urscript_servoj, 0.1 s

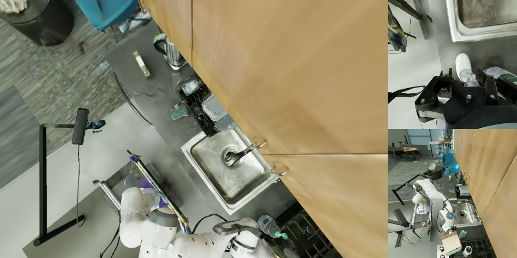R joints -35 18 -23 -112 9 128 42, 333 -508 236, 0 1 -100, 96 -27 0, 66. Camera 414 11 1367, 10 10 -99, 73 -69 1
servoj([-0.6074, 0.3136, -0.4101, -1.9515, 0.1582, 2.2347, 0.7323])
rq_move(66)

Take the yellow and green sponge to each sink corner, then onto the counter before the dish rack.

servoj([-0.6059, 0.3108, -0.4108, -1.9514, 0.1552, 2.2368, 0.7303])
